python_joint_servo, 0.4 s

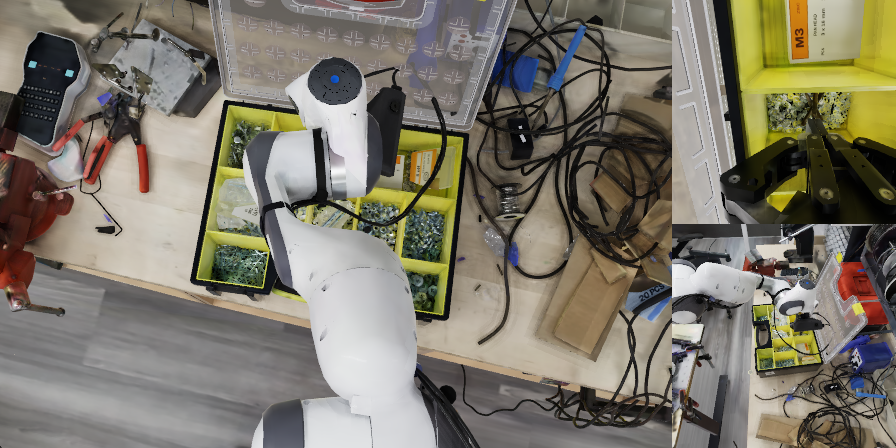R joints 5 49 11 -79 -10 129 -75, 716 174 58, 1 0 -100, -100 -5 -1, 2. Camera 359 89 1247, 20 5 -98, 23 -97 0
arm.servo_j([0.095, 0.860, 0.193, -1.372, -0.167, 2.243, -1.308])
arm.gripper.move(0.002)

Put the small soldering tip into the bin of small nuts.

arm.servo_j([0.096, 0.860, 0.194, -1.364, -0.166, 2.226, -1.309])
arm.gripper.move(0.013)
